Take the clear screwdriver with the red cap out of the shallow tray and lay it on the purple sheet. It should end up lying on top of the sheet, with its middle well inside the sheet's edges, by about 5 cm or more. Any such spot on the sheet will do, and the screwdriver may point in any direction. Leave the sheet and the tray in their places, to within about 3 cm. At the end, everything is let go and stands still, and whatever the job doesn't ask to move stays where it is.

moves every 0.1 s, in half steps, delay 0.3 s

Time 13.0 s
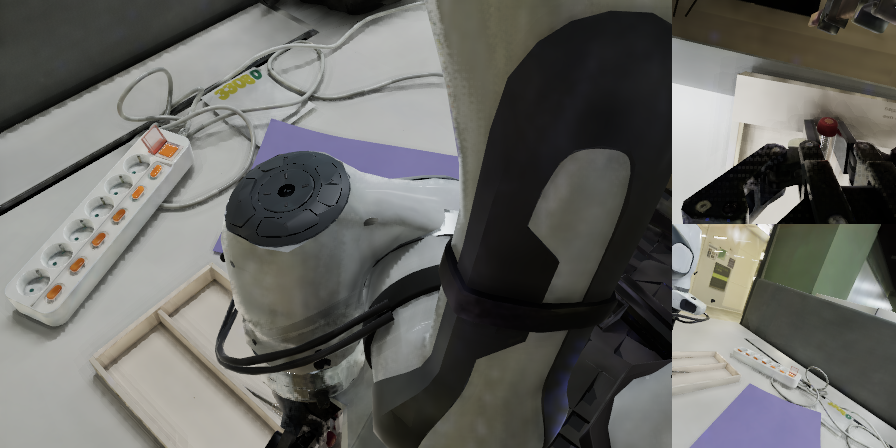C551 R497648301505600497447500415018e543482303

R515422546
R514444533502496505490
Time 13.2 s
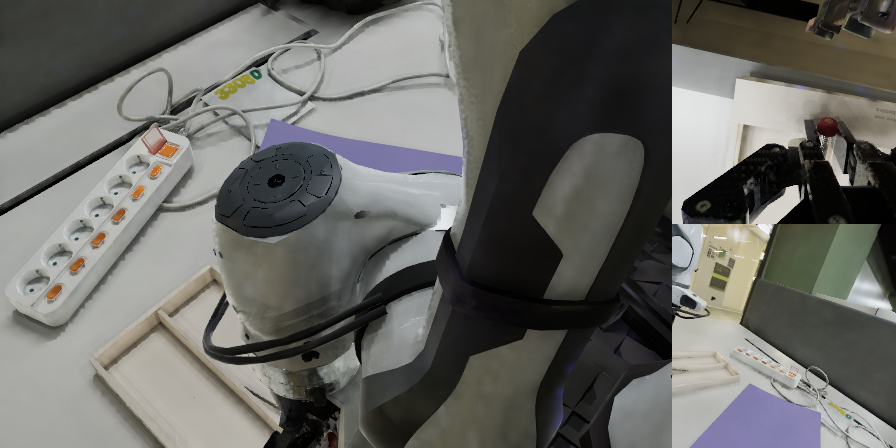C551 R497645300506600496446500416018e547481303

R511466517
R505480508
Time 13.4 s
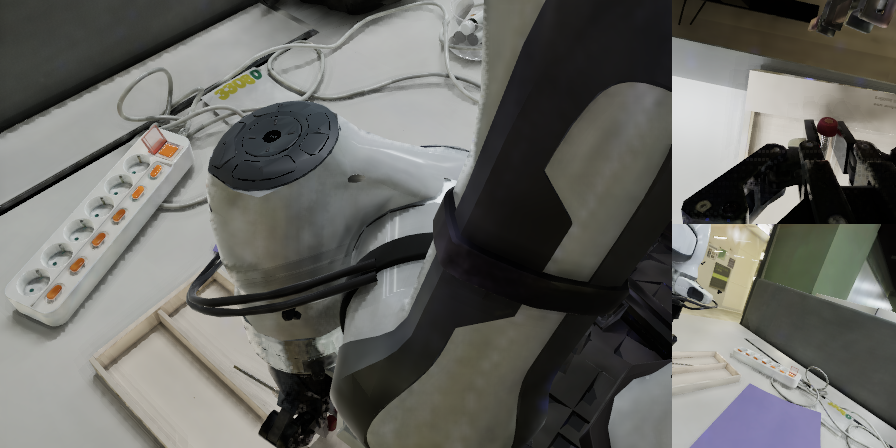C551 R497639303506600496445500416018e553478300

R502486507
R500488506
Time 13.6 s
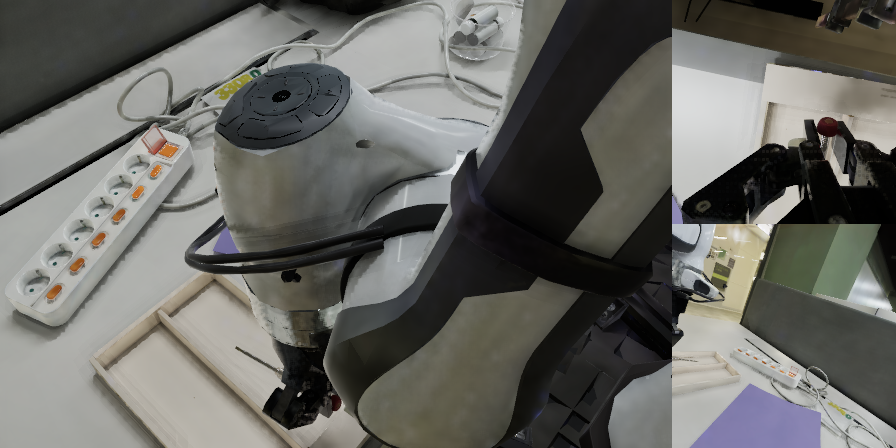C551 R498635305506600497446500416018e558476298

R500488506
R500490506
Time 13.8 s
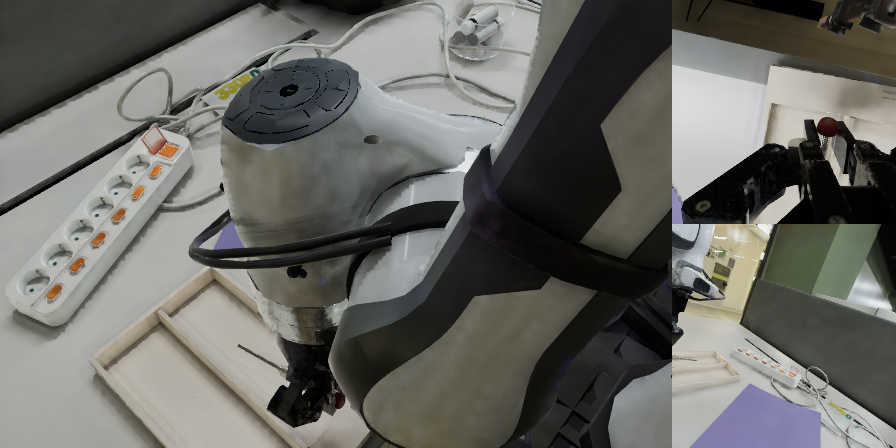C551 R499635306506600497446500416018e559476297

R499494504
R499496502
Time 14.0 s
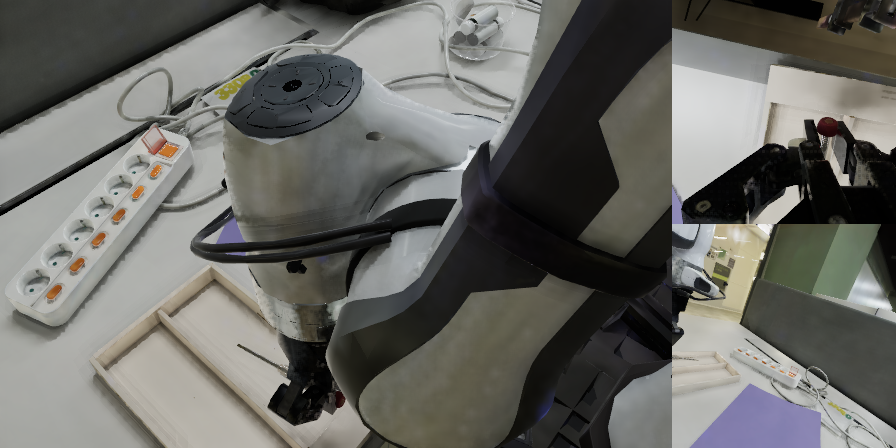C551 R499634306505600497446500416018e560475297

hold
hold
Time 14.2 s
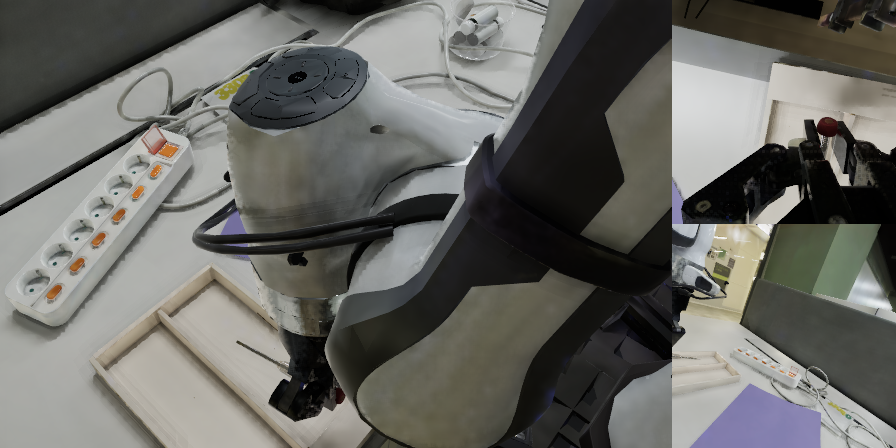C551 R499634306504600497447500415018e561475296

hold
R505500527501502503490
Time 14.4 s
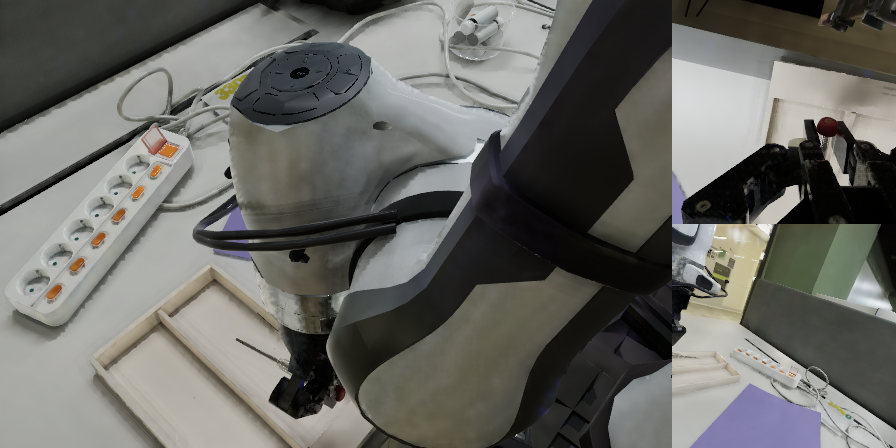C551 R499633307504600497447500415018e562475295

R511498557502502505490
R513498558502502505490
R514496573505500508490
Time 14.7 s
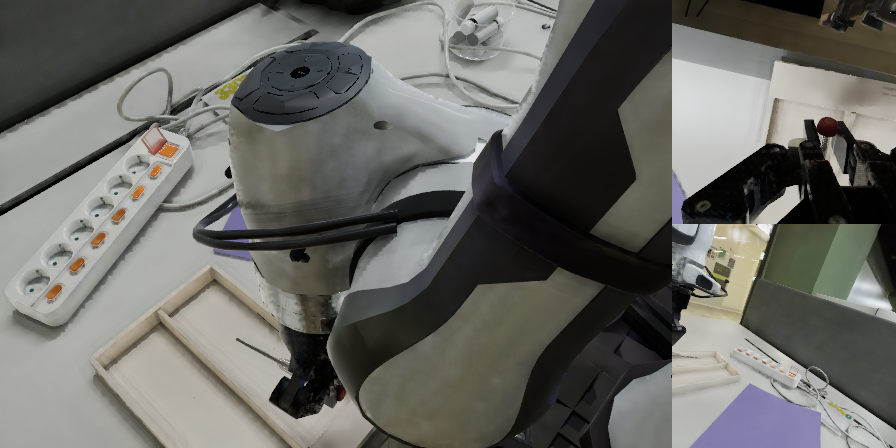C551 R499633307504600497447500415018e562475295

R515498582507500511490
R515498593508500514490
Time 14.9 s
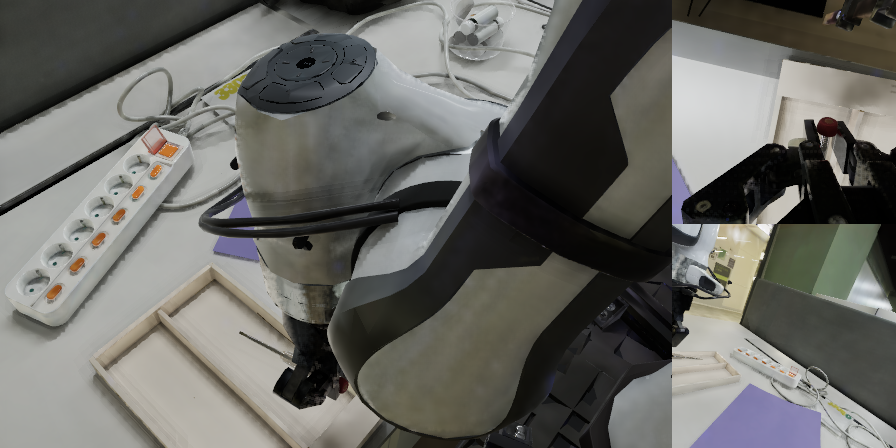C551 R500633310504600497447500415018e562475296

R512500579507498511490
R513502581507498511490
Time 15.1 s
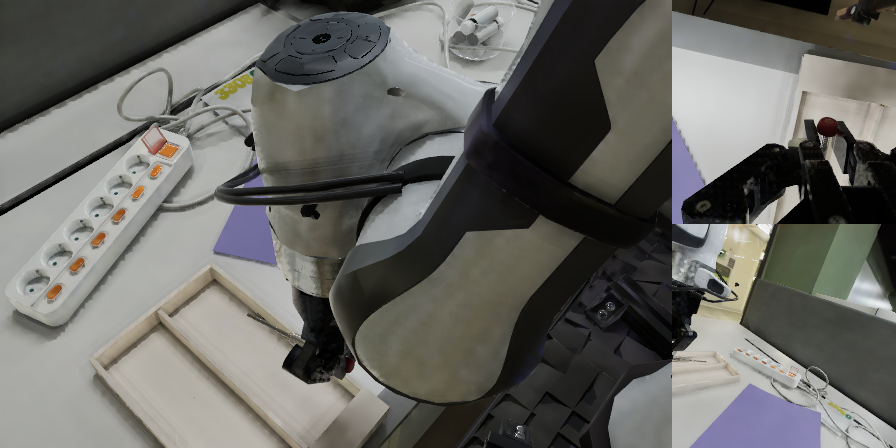C551 R501633315503600498446500416018e563475297

R514504584509498512490
R514506595509498512490
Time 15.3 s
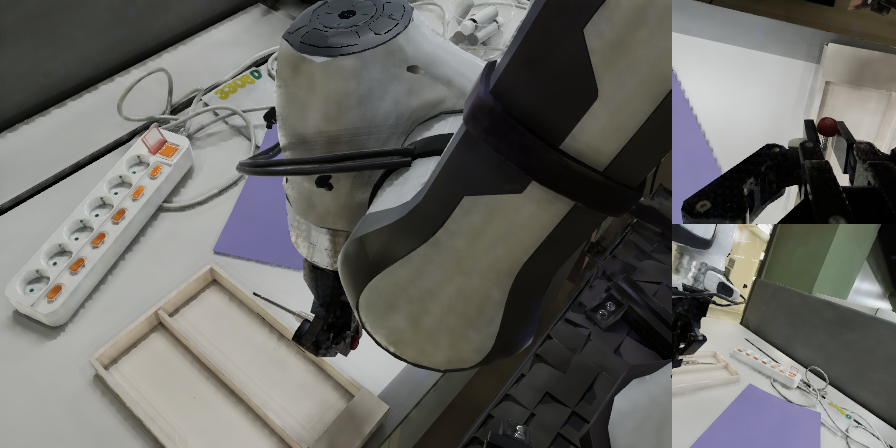C551 R502632321501600499446499416018e564475298

R514508579507498509490
R513512581507498509490
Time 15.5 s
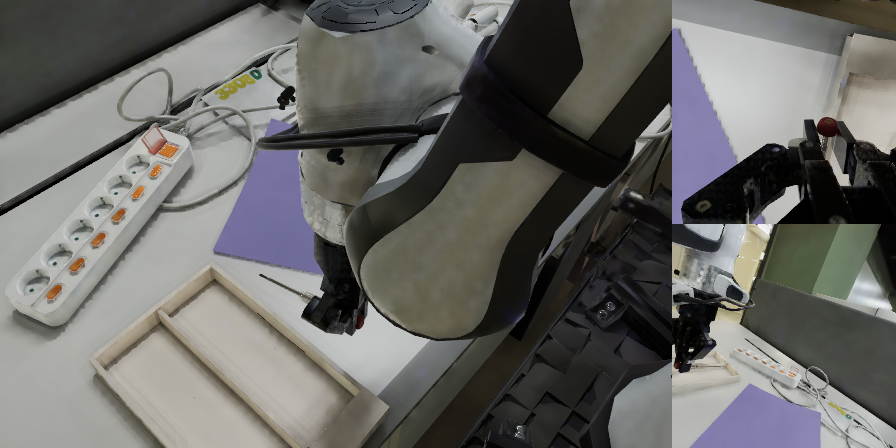C551 R504632326499600499446499416018e564474299

R512518583509496510490
R514524595509498512490
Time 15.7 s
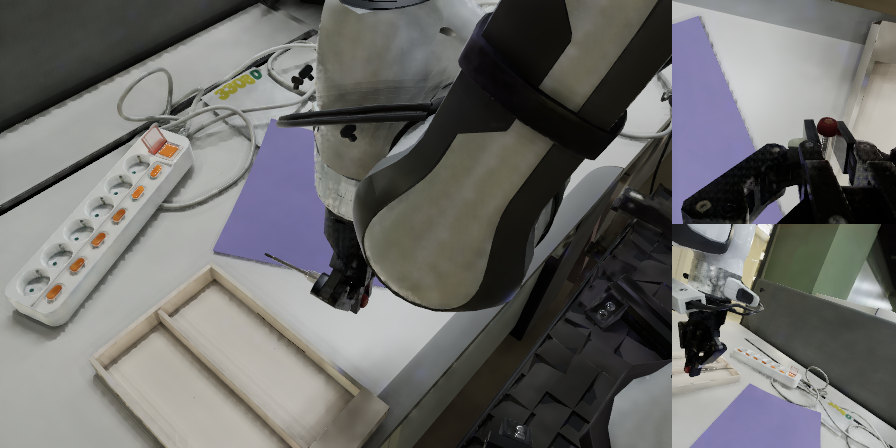C551 R505632333497600501446499416018e565474300

R512524579507498509490
R513530581505498508490
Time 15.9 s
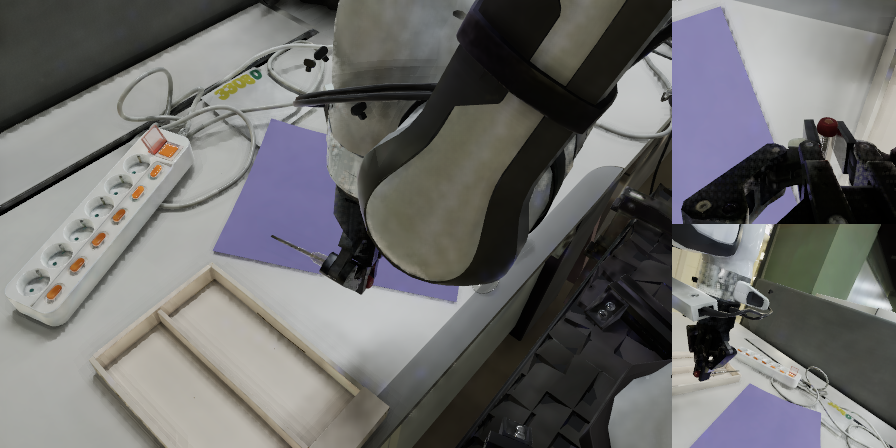C551 R506631338495600502446499416018e565475301

R507534586505498508490
R505538598507500511490
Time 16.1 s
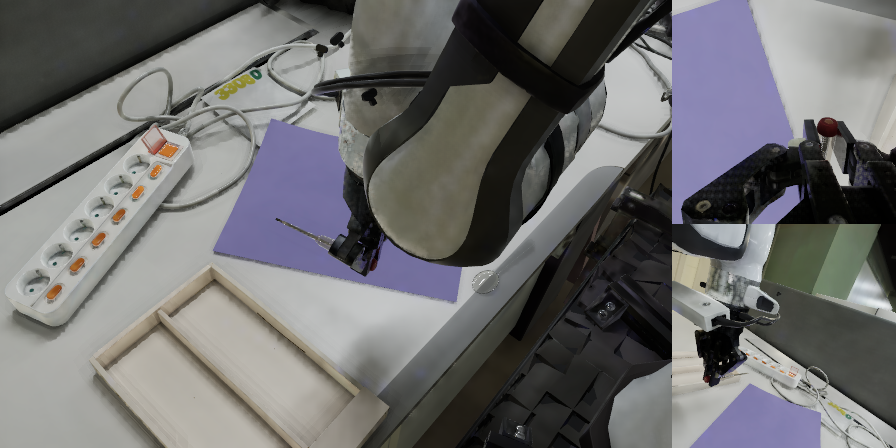C551 R509632346492600505446500416018e564475304

R499536583505500508490
R500548581504500506490
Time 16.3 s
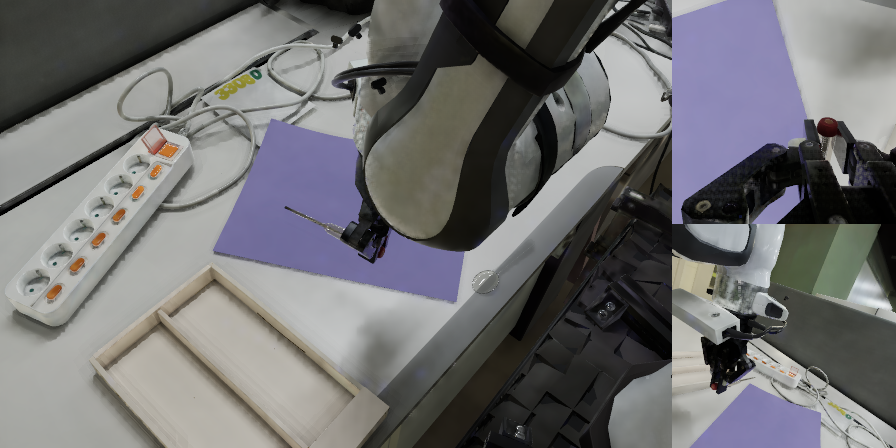C551 R510633349491599505446500416018e563476306

R499556578
R497562578
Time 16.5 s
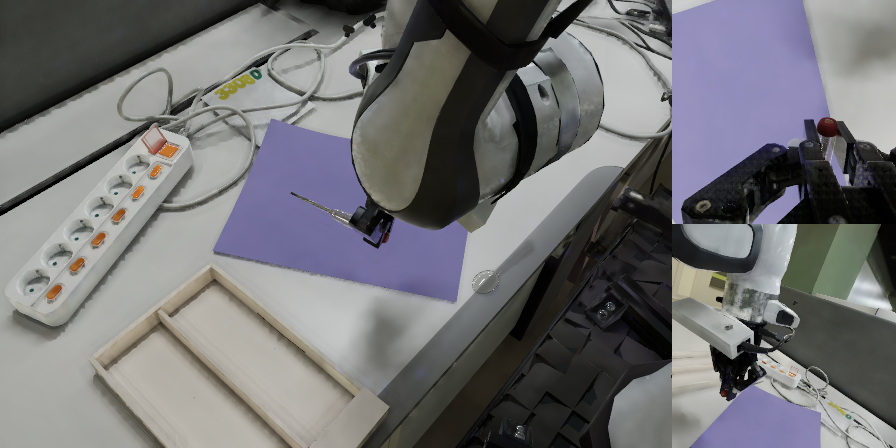C551 R512634355489599507446500416018e561477310

R495556566
R496560558
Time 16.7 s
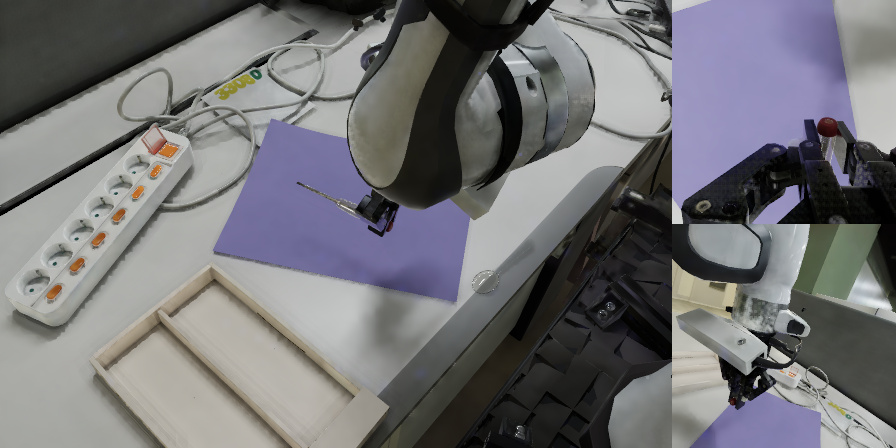C551 R513636361488599508446500416018e560478315

R495560547
R496558541
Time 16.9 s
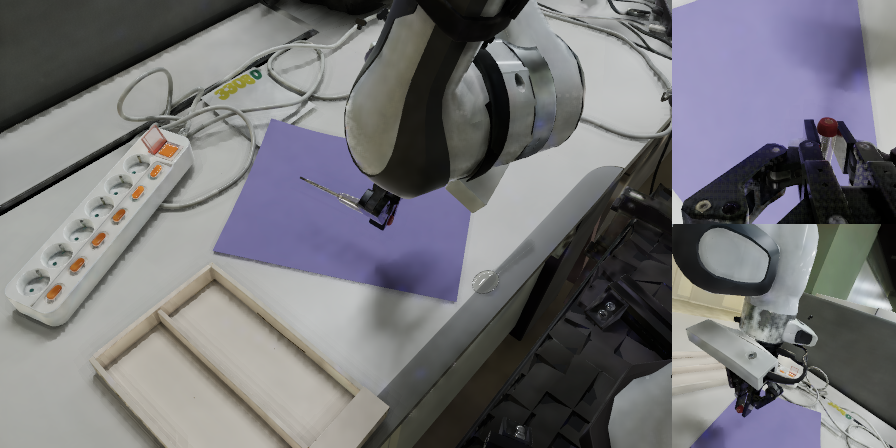C551 R514639365487599508446500416018e559480320

R496556535
R497550531
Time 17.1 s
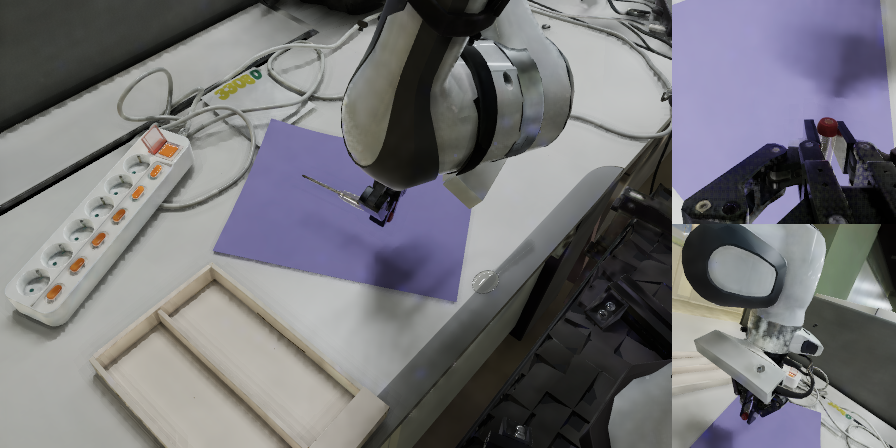C551 R514641368487599507446499416018e558482324

R497542526
R496538522
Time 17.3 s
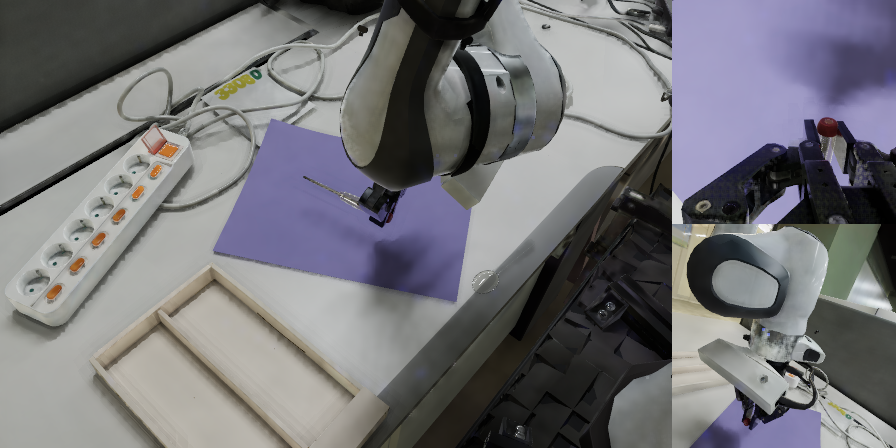C551 R514644370487599507446499416018e556484328

R497536520
R497538520
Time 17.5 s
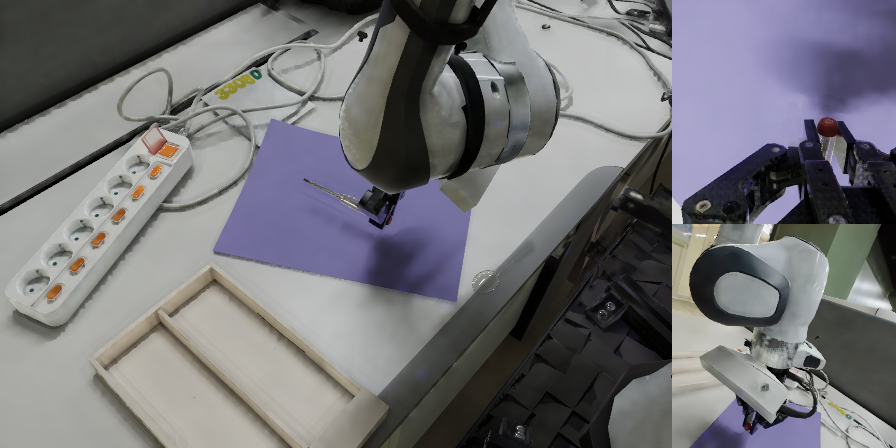C551 R514646371487599507446499416018e556486331

R498538518
R498536518
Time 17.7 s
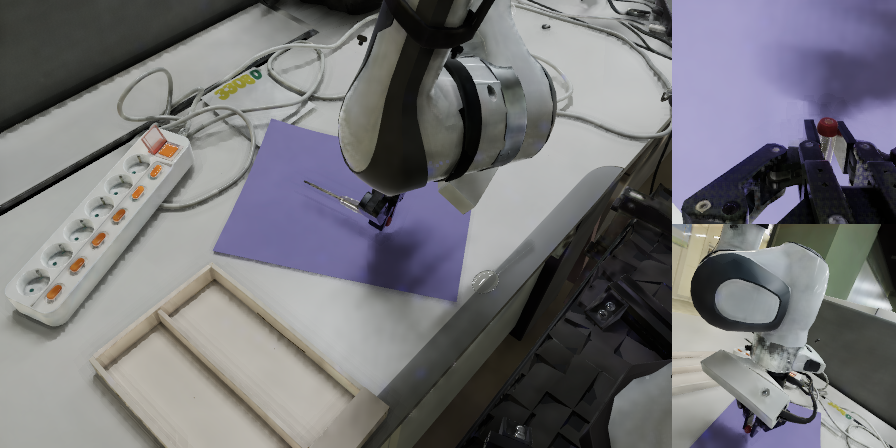C551 R514648371487599507446499416018e555487333

R498532516
R498526516
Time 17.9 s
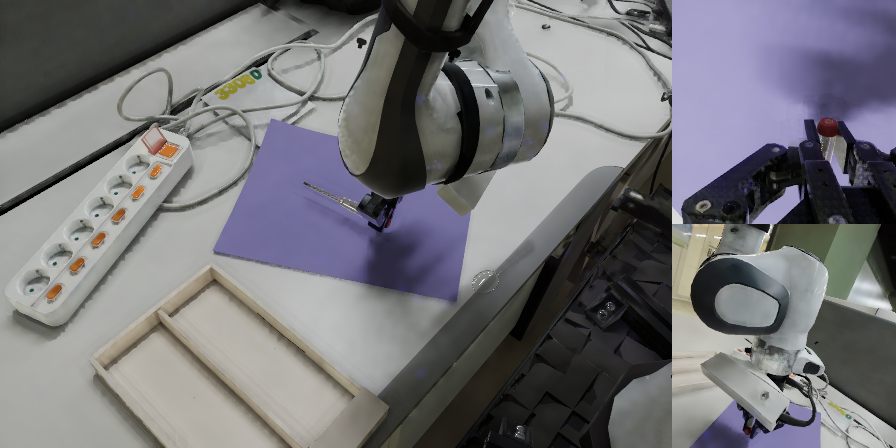C551 R514649372487599507446499416018e554488334

R498522516
R498520516
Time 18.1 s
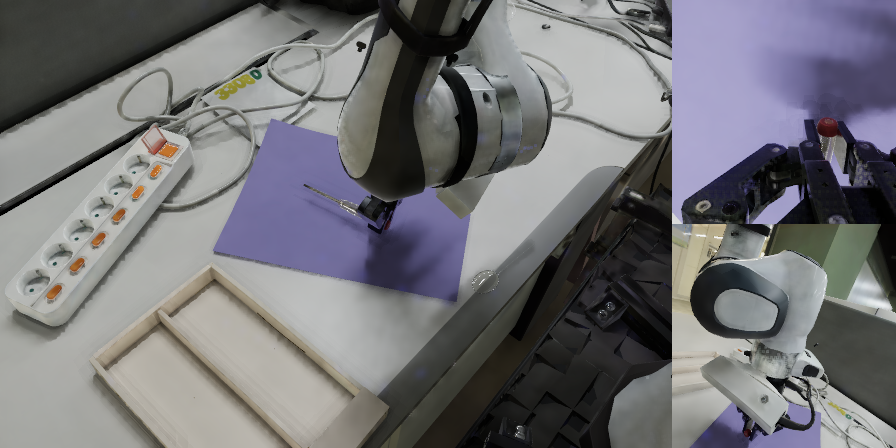C551 R514650372487599507446499416018e554489335

R499520515
R500518511
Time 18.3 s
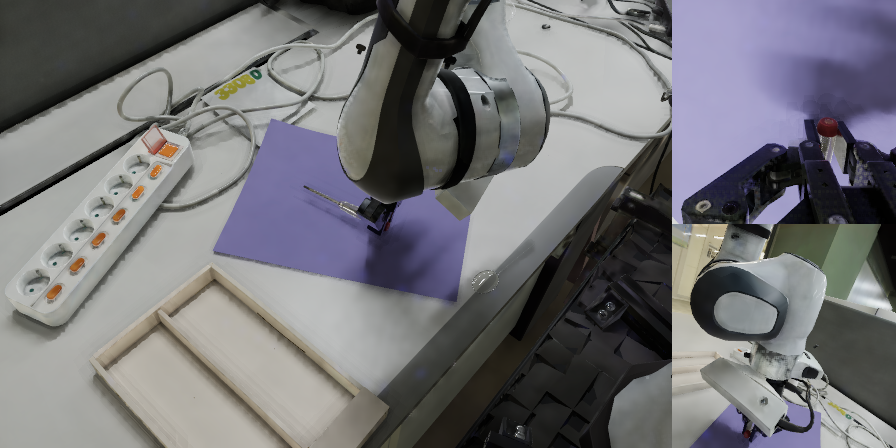C551 R514651372487599507446499416018e554489336

R498514506
R497508503
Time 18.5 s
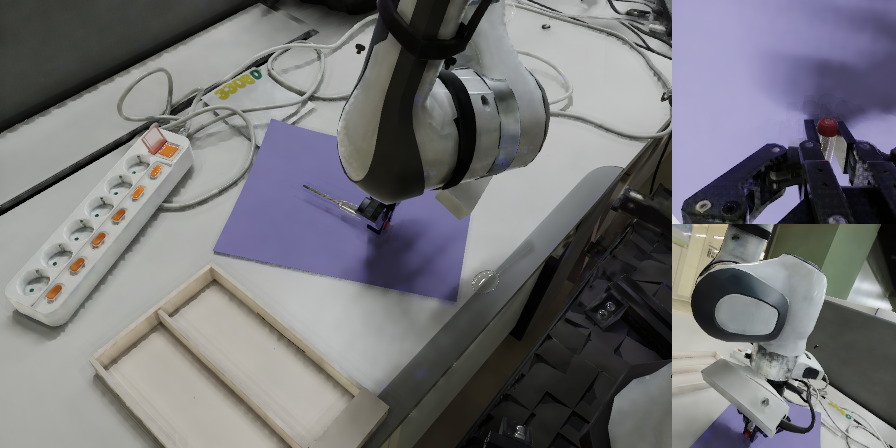C551 R514651373487599508446499416018e553490336

R496502501
R496498499
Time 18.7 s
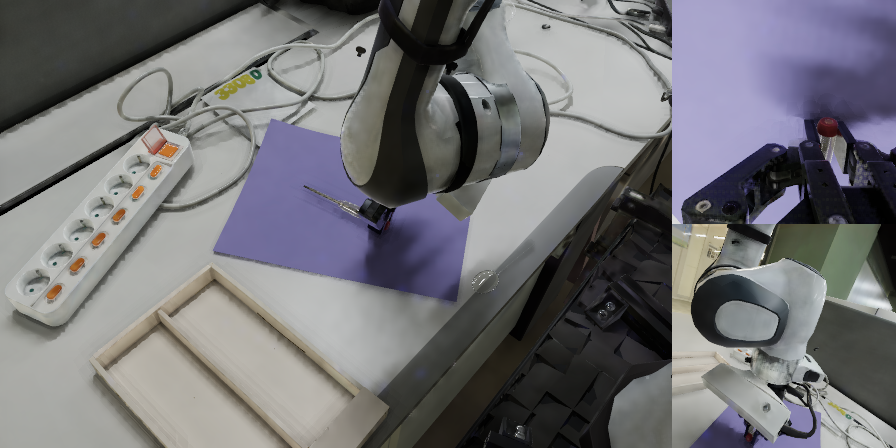C551 R514653374487599508447500415018e553491338

hold
hold
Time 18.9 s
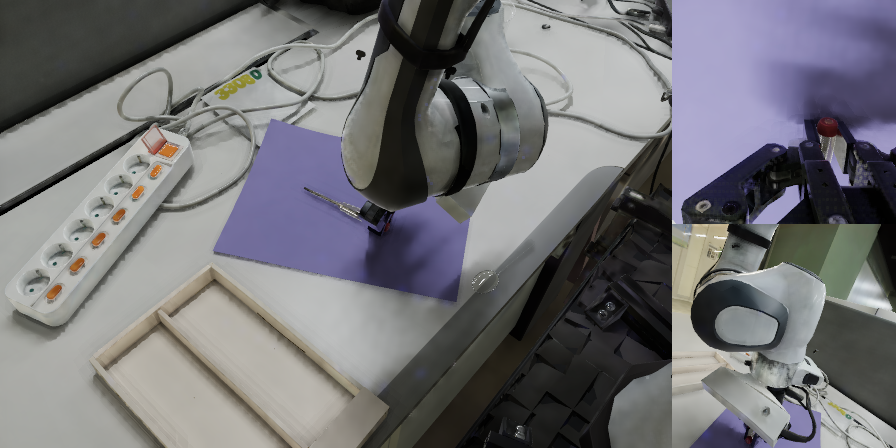C551 R514654374487599508447500415018e553492339

hold
hold
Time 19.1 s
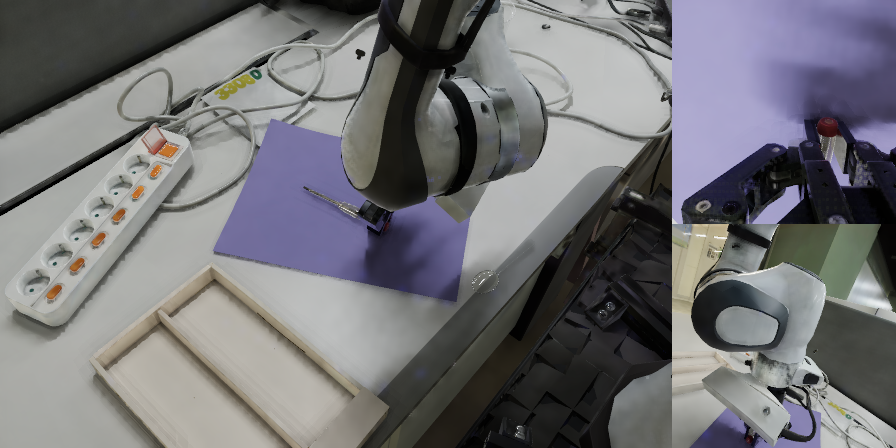C551 R514653374486599508447500415018e553492339

hold
hold
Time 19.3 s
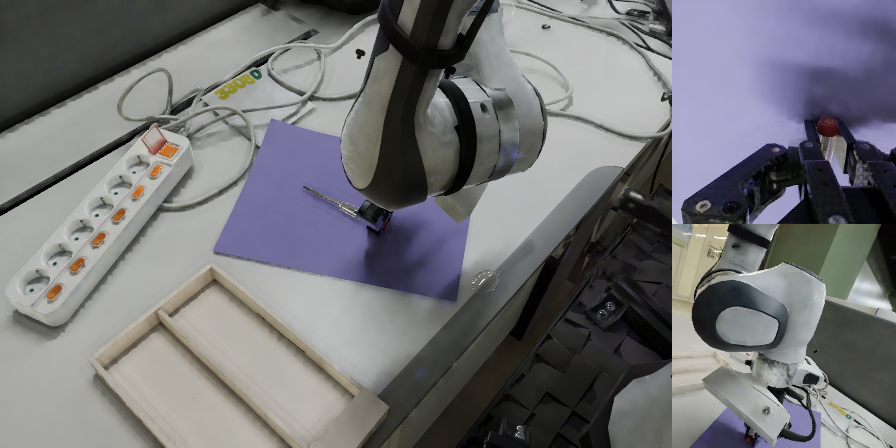C551 R514653374486599508447500415018e553492339

hold
R501498498499500502516
R501498498499500502516
R501494498499500502522
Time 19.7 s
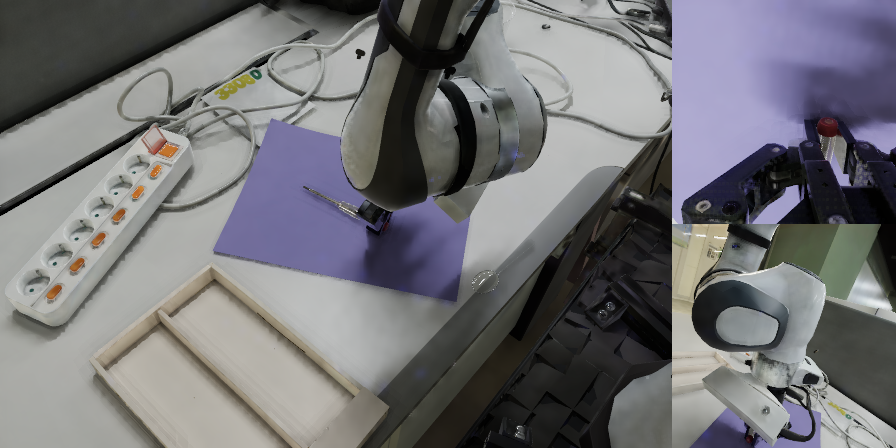C551 R514653374486599508446500416018e553492339

R503492499499500502515
R503476499500500500515
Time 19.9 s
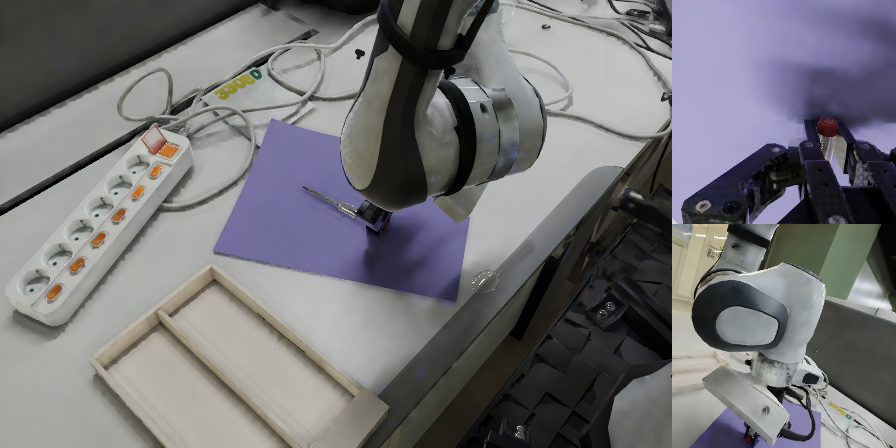C551 R514653374486599508447500415021e553492339

R504460499500500500508
R504424499500500500525
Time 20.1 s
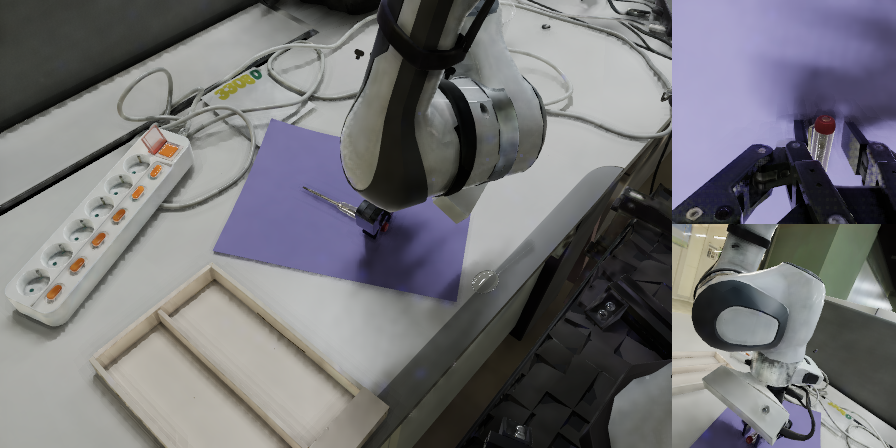C551 R513653374486599508447500415036e553492339

R506394496500500500518
R510376489498500499538
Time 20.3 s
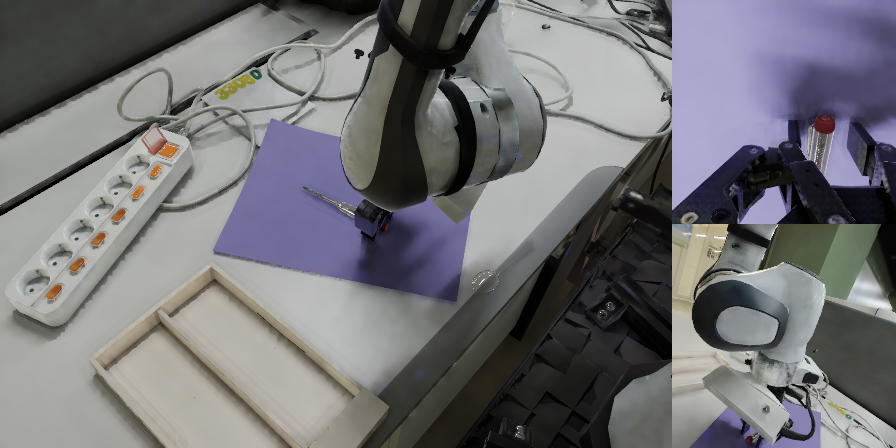C551 R513653374486599509447500415044e553492339

R516368487498500499529
R523390485497500497521
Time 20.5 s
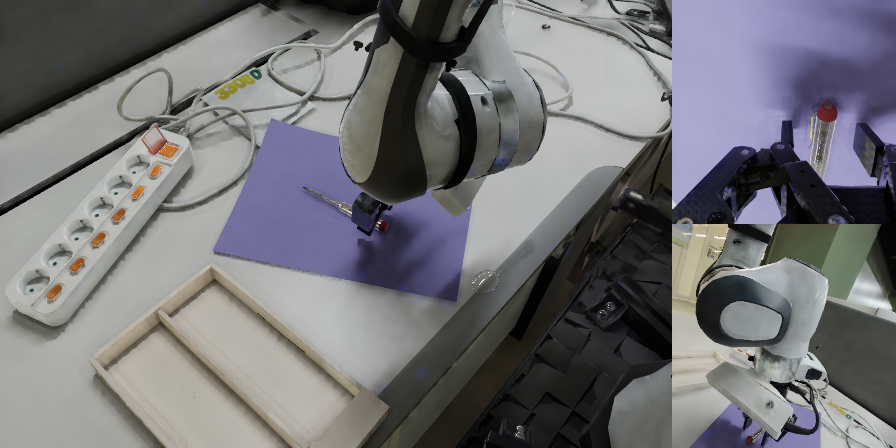C551 R512650375485598509446500416054e554489336

R527414484497500497512
R525446484
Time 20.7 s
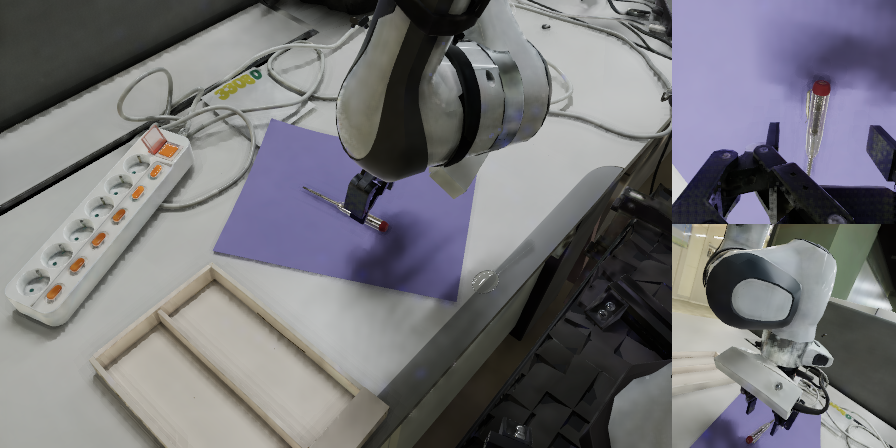C551 R511642376484598510447500415071e557485330

R521470482
R518484485
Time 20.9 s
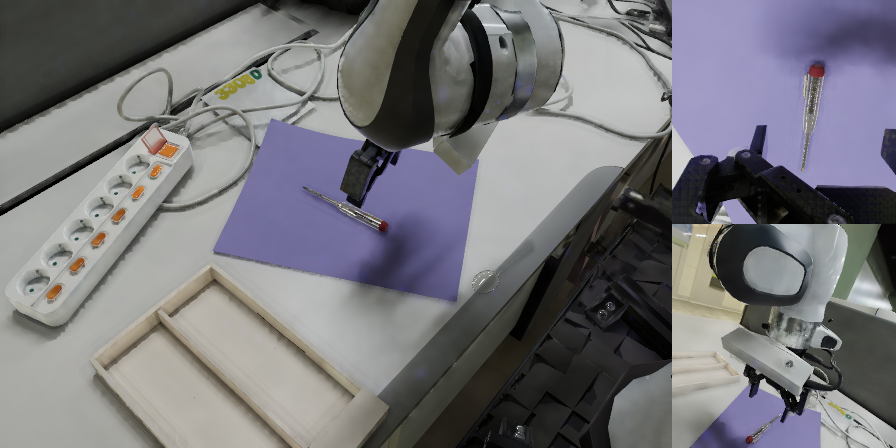C551 R511635376484598510447500415086e561480322

R516492487
R513492488
